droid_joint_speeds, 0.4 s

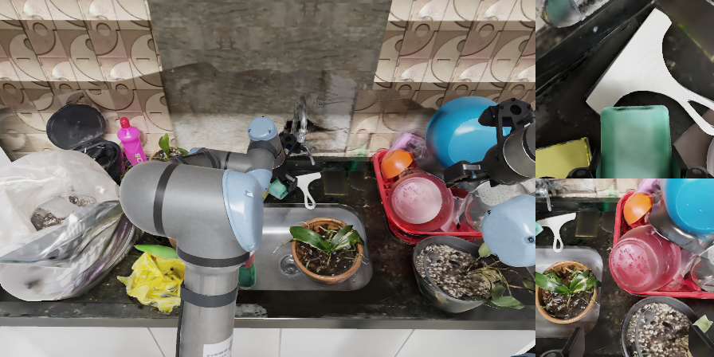R joints -71 -52 -113 -78 82 15, 364 -359 413, 47 2 -88, 3 -100 -1, 88. L joints -100 -125 -91 -39 81 28, 685 2 62, 24 -21 -95, -64 -77 1, 57. Camera -155 46 957, 70 0 -72, 1 -100 0

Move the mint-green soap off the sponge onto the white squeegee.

[0.00, 0.00, 0.00, 0.00, 0.00, 0.00, 0.00, 0.00, 0.01, -0.01, 0.00, -0.03, 0.09, 0.80]
